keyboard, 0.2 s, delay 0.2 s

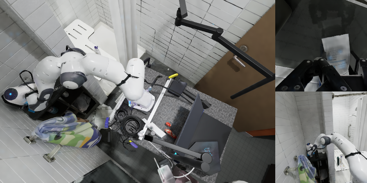R -812 1100 299, -32 94 12, -35 0 -94, 45. Camera 1267, 0 94 33, 100 0 0

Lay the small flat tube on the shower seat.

> x40
